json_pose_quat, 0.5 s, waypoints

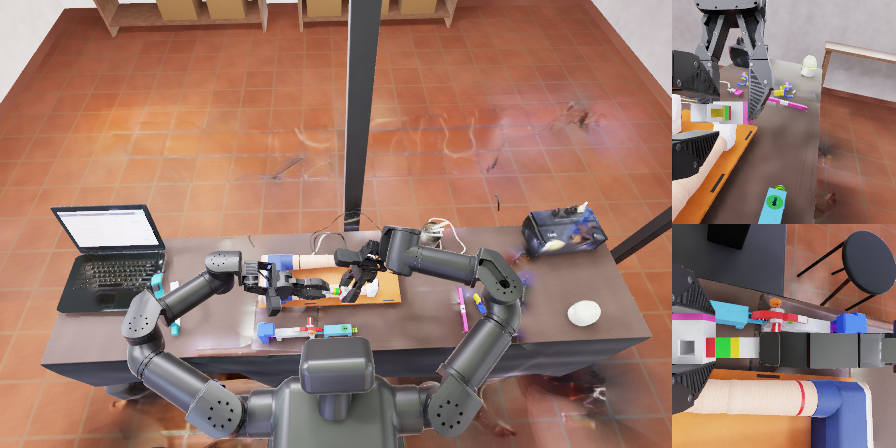R 371 -47 180, -22 42 -88, 98 13 -18, 44. L 376 20 208, 3 -90 -44, -22 42 -88, 33. Camera -82 -1 1339, 53 -2 -84, -4 -100 0
{"right": {"position": [0.371, -0.047, 0.180], "rotation": [0.228, -0.655, -0.715, -0.083], "gripper": 0.044}, "left": {"position": [0.376, 0.020, 0.208], "rotation": [0.044, 0.101, -0.842, 0.529], "gripper": 0.033}}

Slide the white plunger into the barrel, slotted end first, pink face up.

{"right": {"gripper": 0.033}, "left": {"position": [0.378, -0.005, 0.196], "gripper": 0.031}}
